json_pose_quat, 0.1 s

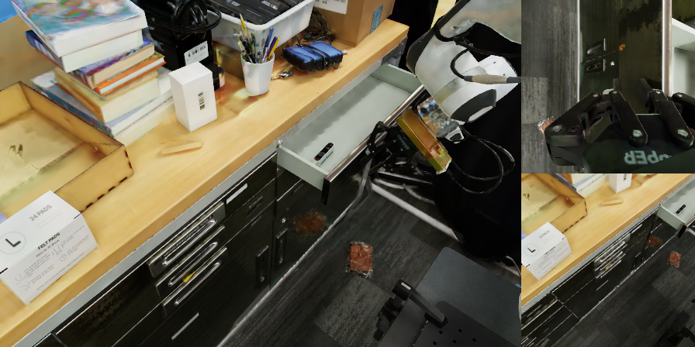R 449 -323 238, 46 43 -78, 86 3 52, 26. Camera 165 355 935, 47 -50 -73, -73 -69 0
{"arm": {"position": [0.449, -0.323, 0.238], "rotation": [0.034, 0.614, 0.716, 0.331], "gripper": 0.026}}

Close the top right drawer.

{"arm": {"position": [0.523, -0.321, 0.234], "rotation": [0.131, 0.597, 0.704, 0.363], "gripper": 0.025}}
